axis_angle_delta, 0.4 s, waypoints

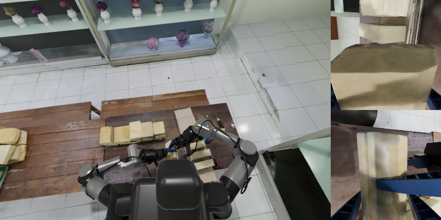R 284 -42 244, -32 56 -76, -2 80 60, 59. L 251 -26 229, 11 -81 -57, -18 55 -81, 90. Camera 74 8 1259, 45 0 -89, -2 -100 -1

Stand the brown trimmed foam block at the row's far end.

right position: 0.0 -0.1 -0.2; rotation: -0.32 -0.81 0.50 0.1; gripper: 0.3
left position: 0.0 0.0 0.1; rotation: 0.04 0.79 -0.62 0.1; gripper: 10.1
